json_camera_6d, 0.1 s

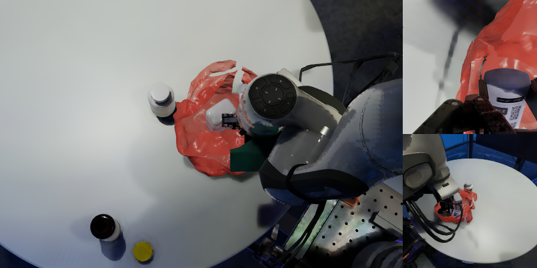R 108 -17 1168, 0 11 99, -100 -1 0, 42. Camera 1184, 0 -25 -97
{"arm": {"position": [0.108, -0.017, 1.168], "rotation": [-0.006, 0.994, -0.108, -1.000, -0.006, 0.003], "gripper": 0.042}}

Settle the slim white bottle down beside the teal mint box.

{"arm": {"position": [0.107, -0.010, 1.165], "rotation": [-0.007, 0.994, -0.107, -1.000, -0.006, 0.003], "gripper": 0.003}}
